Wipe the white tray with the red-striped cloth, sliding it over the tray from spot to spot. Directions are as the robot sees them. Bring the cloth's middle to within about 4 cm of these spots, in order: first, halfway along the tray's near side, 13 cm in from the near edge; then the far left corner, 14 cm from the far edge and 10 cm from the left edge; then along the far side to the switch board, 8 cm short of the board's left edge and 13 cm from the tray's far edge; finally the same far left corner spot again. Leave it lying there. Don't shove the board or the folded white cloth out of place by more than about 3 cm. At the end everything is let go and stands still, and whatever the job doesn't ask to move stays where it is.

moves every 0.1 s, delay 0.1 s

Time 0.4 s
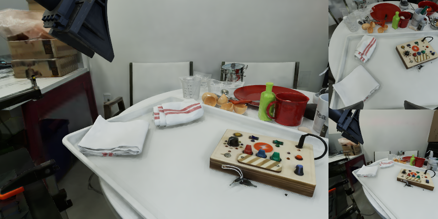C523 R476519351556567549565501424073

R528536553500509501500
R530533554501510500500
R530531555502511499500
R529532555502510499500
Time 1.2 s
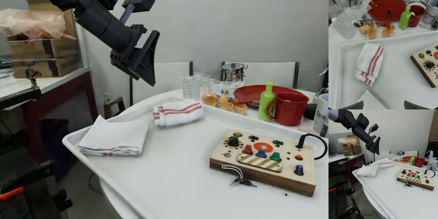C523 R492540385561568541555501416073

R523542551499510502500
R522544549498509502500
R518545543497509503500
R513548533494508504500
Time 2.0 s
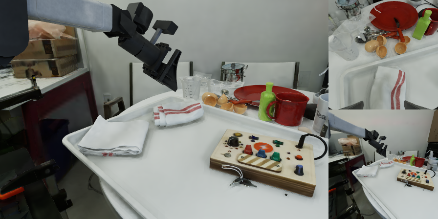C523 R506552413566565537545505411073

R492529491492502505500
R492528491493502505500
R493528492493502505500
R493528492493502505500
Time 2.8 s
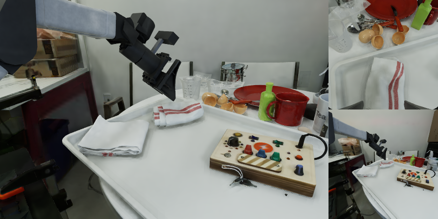C523 R503559411564570531544501410073

hold
R502499500
R501499501
R501499501
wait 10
R504510504
R506521507500499500500
R506530506
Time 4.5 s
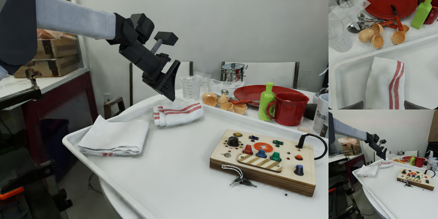C523 R504562412564570532543501410073

R504533504
R502525501
R501519500
R500516500
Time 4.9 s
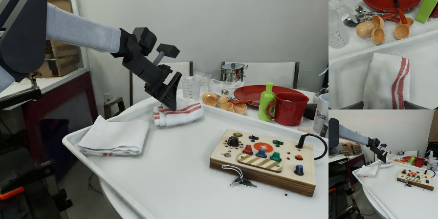C523 R504569412564570531543501410073

R499513499
R499510499
R499508498
R497507497
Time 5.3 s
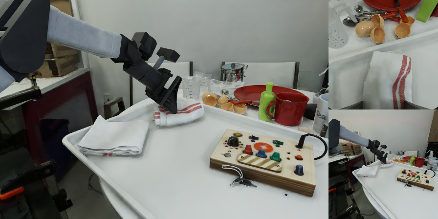C523 R505571413565568532543501410073

R496508497
R496507496
R496508496
R496507496498498502500
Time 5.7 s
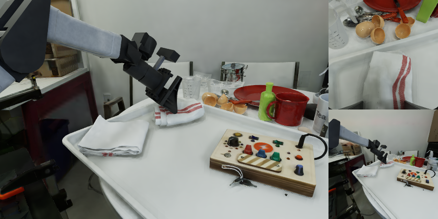C523 R505571413566568533543502410073

R496507496498498502500
R495507495497498502500
R495506495497499503460
R494506494497499503460
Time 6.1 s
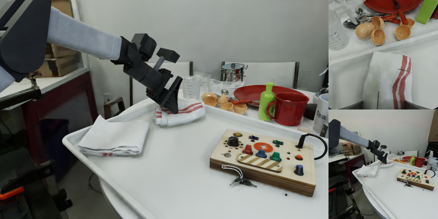C523 R506571414567566533543502410061

R493508493497499504460
R492512490495499505460
R491513489494499506467
R491512490494499505468
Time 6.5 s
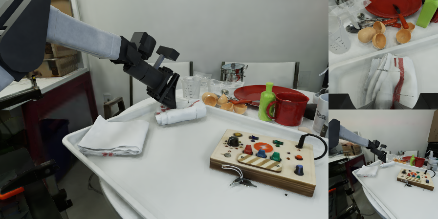C523 R507570415568565535543503410033

R491512490494499505468
R491511491495499505490
R492511491495499505490
R492511491495499505490
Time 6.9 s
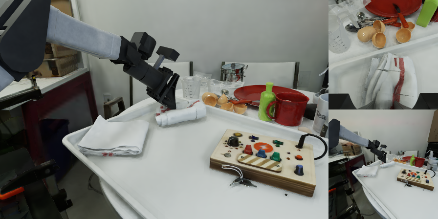C523 R506570414568565534543503410033

R492510491495499505490
R492510492495499505490
R492510492495499505490
R492510492495499505490
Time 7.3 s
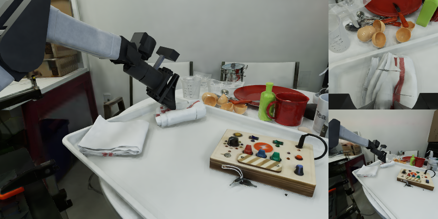C523 R506570414567565534543502410033

R492510492496499504490
R492510493496499504490
R492510493496499504490
R493510493496499504490
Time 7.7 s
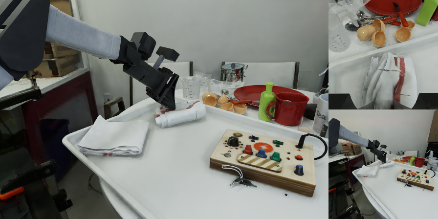C523 R506570414567566534543502410032

R498495492498491503490
R501479491499482501490
R506479477500472499490
R518479463502467496490
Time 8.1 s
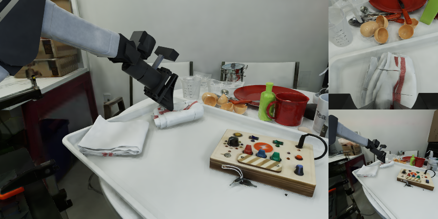C523 R504569411560569540554502416024

R520484449503466494477
R522485444503467492480
R513487439502467491480
R505490438501467491480
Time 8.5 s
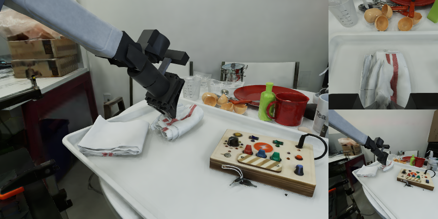C523 R506569390542571557576507435021

R497492435501467493490
R492495432500467494490
R491497429500468494490
R489498426500468494490
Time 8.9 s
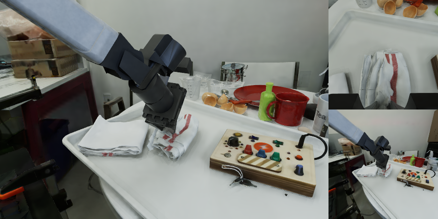C523 R504569368524569568591508460021

R491497426500472495490
R494497426500476495490
R502497439498486494490
R509497452496493493490
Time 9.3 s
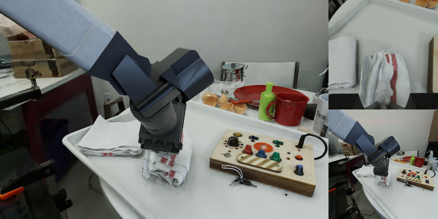C523 R502569345508567574598510481021

R516497481495501493490
R523496503494506492490
R528495529494508492490
R532494550494509492490
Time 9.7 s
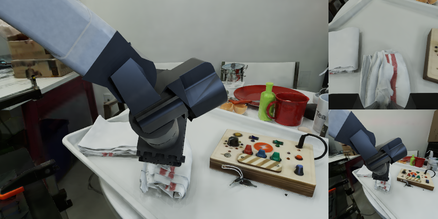C523 R502569342507568573597511480021

R533495569496508492490
R534496577497508492490
R533497575498510493490
R533498572498511493490
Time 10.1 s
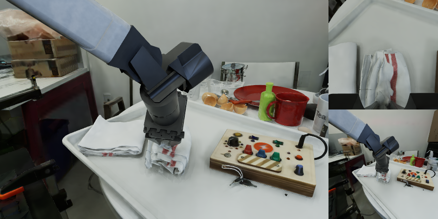C523 R504569365507571570597511479021

R530498572498512493490
R527498573498512493490
R522498574499513493490
R516497575500514494490
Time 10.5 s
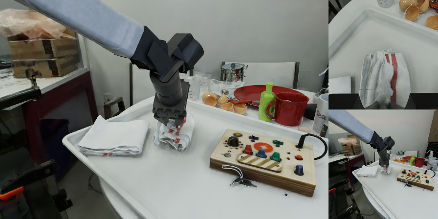C523 R507569388512572568596508474021

R503496572501515494490
R493494571502516493490
R487494556502512494490
R487494546503508494490
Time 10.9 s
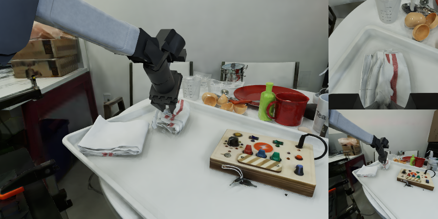C523 R501569409519572566594506467021

R502494524503505494490
R517495508504503494490
R537495490504503494490
R551495477504504494490
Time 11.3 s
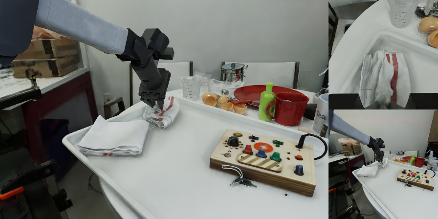C523 R498569412518572567594507467021

R565495460504506493490
R571496449503507493490
R566496448502507493490
R560496447500508492490
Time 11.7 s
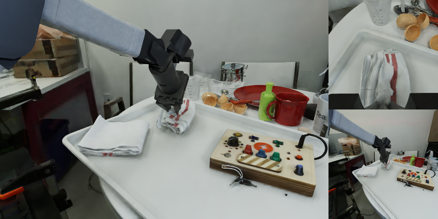C523 R513569399521570568592509462021

R549496458499508492490
R541496466498509492490
R528496485497510492490
R518495498497511492490
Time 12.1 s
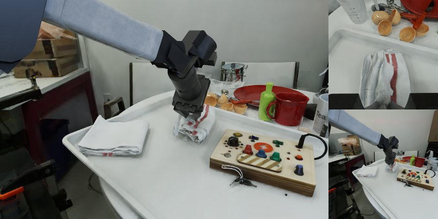C523 R522569389525570567590510457021

R502495518498513492490
R490495533498515492490
R474495548498514493490
R459496560500512494490
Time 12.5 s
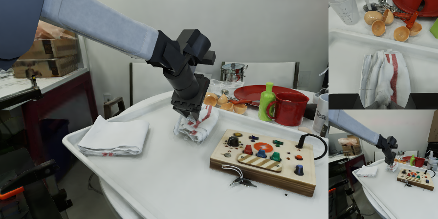C523 R519569394534571562585504448021

R450496561501509496490
R449497556502508497490
R461497540502506498490
R473497528502503498490
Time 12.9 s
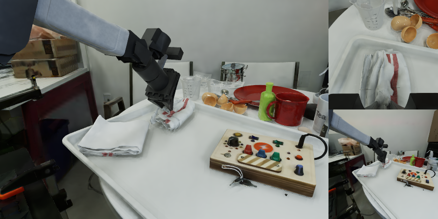C523 R500569413536571560585502447021

R491497515502503498490
R501497507502504498490
R505497505502504497490
R506497505502504497490
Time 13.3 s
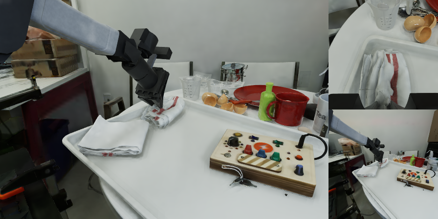C523 R496569415535572560585503447021

R505497505502503497490
R505496505502503497490
R505496505502503497490
R505496505502502497490
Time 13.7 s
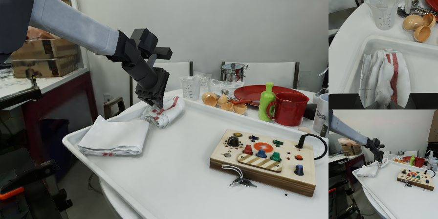C523 R496569415536572560584503446021

R505496505502501497490
R505496505502501497490
R505497505502500498490
R504497505
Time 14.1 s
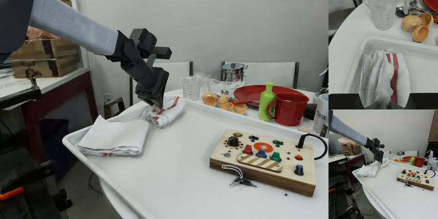C523 R496569415538571559583502444021

R504497504
R504497503
R503497502
R502497502
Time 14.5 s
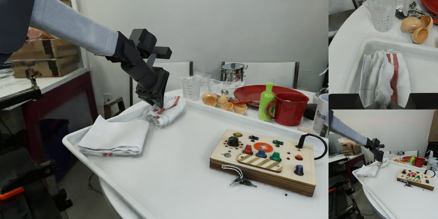C523 R497569416538570560583502444021

R502497502
R502497501
R501498500
R500498500
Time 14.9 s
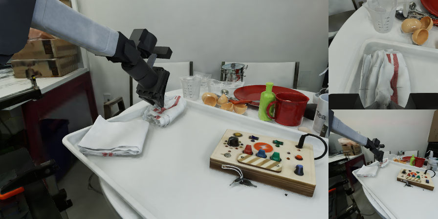C523 R497569416538570560583502444021

R500498500
R500498500
R500498500
R500498500
R500498500
R500499500500500499540
R500500500500500499540
R500500500500500500540
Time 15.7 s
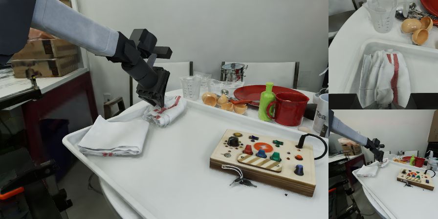C523 R497569417538570560583502444054

R500500499500500500530
R501481500500500500510
R501462501500500500507
R498438497
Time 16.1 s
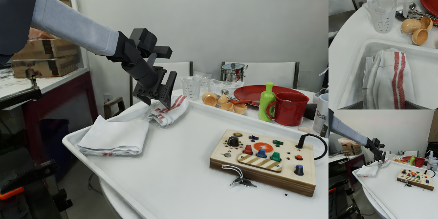C523 R498564418539569561583502444075

R494423491
R482431473
R473434459
R476449464
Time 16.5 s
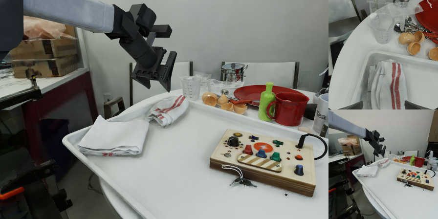C523 R495550414538570560583502444075

R484465477
R492484489
R493499490
R493500490
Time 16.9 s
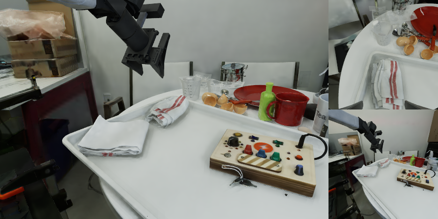C523 R493542410539569561583502445075

R494495492
R497488496
R499484499
R501486501502500498500
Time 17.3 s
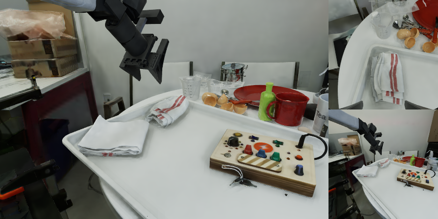C523 R491543408538571559583502444075

R501493501
hold
R501503501
R501503501
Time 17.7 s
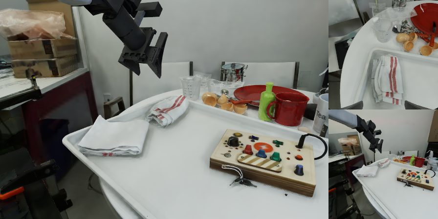C523 R491540408538570560583502445075

R501503501
R502503501
R501503501
R501503501
R501502501
R501502502
R501502501
R501503501
R500505501
R500506501
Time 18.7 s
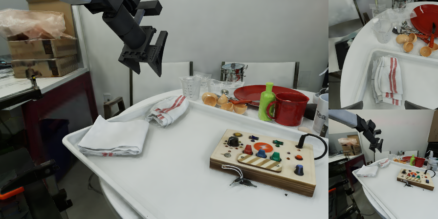C523 R492539408539570561583502445075

R500505500
R501505500
R500504500
R500503501
hold
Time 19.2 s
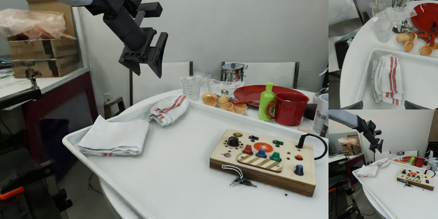C523 R492541408538570560583502445075

hold
hold
hold
hold
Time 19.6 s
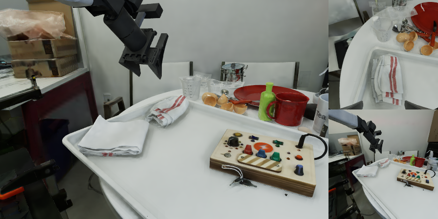C523 R492541408538570560583502445075

hold
hold
hold
hold
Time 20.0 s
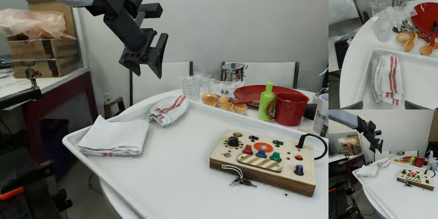C523 R492541409538570560583502445075

hold
hold
hold
hold
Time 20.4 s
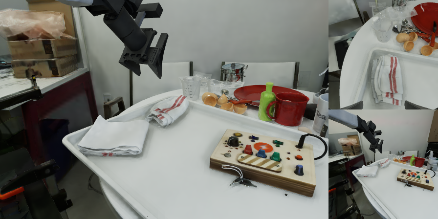C523 R492541409538570560583502445075

hold
hold
hold
hold
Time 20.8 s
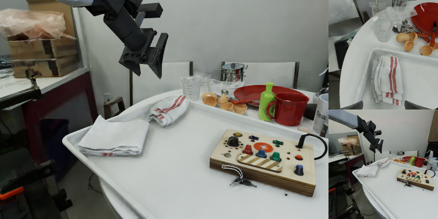C523 R492541409538570560583502445075

done
